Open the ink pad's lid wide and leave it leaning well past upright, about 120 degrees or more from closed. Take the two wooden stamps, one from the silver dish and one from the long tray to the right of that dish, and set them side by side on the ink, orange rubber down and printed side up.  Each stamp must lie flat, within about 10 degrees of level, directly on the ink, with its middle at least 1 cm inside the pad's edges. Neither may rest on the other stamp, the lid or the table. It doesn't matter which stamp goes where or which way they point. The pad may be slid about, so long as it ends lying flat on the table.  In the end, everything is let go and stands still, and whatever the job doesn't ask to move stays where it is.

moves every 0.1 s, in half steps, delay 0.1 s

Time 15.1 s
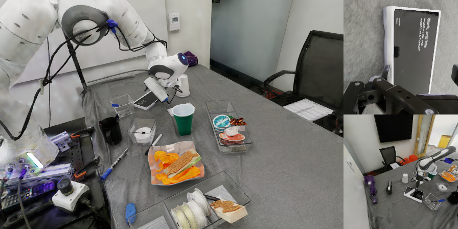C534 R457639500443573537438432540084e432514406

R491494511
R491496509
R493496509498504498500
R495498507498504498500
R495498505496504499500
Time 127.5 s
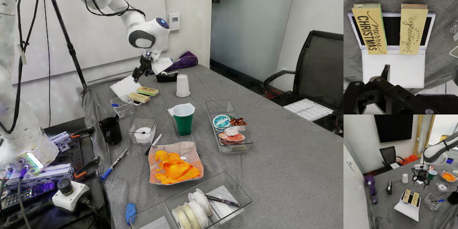C534 R447611501455584529446500416084e406488414

hold
hold
hold
hold
hold
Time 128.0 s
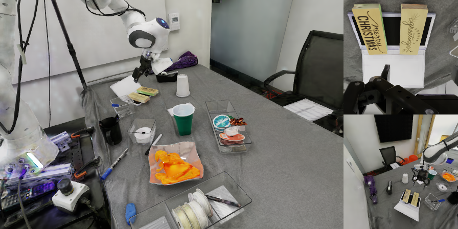C534 R447611501455584529446500416084e406488414

done
